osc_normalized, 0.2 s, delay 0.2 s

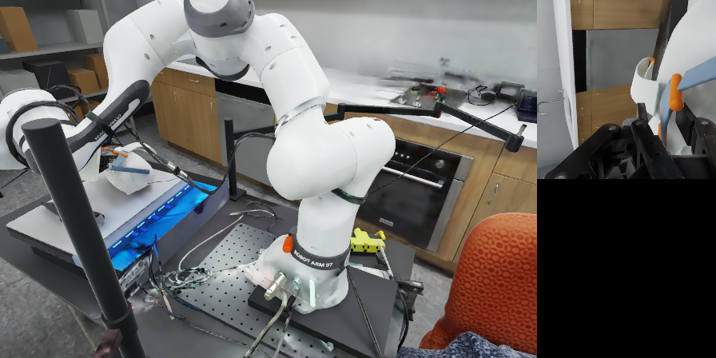R 626 -8 247, 13 -89 -44, -5 44 -90, 32. Camera -124 478 634, 40 -75 -53, -88 -47 0

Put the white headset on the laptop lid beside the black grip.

[-0.026, 0.172, 0.107, 0.029, 0.006, 0.002, 0.19]
